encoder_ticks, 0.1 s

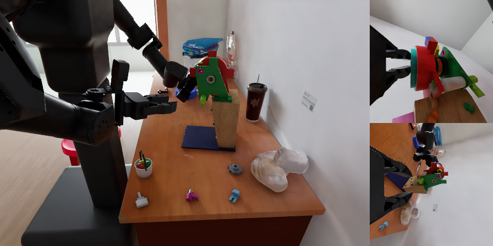R joints 144 -101 -71 -130 -27 -31 -43, 284 -143 250, 82 53 -21, 54 -84 0, 48. L joints 148 140 106 -81 -58 26 72, 458 90 314, 46 -60 66, 76 -13 -64, 16. Camera 307 -780 552, 3 86 -51, 100 -4 -1
3684,897,1242,574,1736,1698,1561,48,3736,3636,3252,1130,1388,2343,2869,16

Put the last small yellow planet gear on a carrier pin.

3684,897,1242,574,1736,1698,1561,49,3736,3635,3251,1129,1388,2343,2869,12
